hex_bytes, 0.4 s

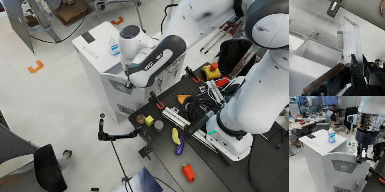R -48 801 473, 0 100 -1, -40 0 -92, 10. Camera 1281, 0 89 46, 100 0 0

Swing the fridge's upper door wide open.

7FF87C7FF8017FC896FFB
